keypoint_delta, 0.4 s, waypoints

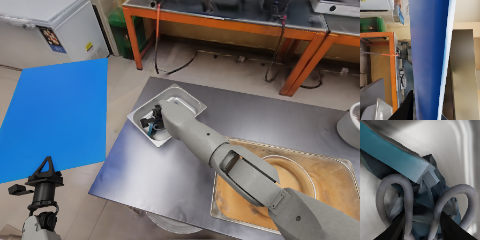R -108 780 542, -18 91 38, -36 -42 83, 39. L -480 611 252, -21 -10 97, 2 -99 -10, 8. Base. Head 0 55. Camera 832, -1 82 57, 100 1 0

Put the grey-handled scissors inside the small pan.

R502500502488483532516516467 L500500500500508501500492499 B500500500 E500501
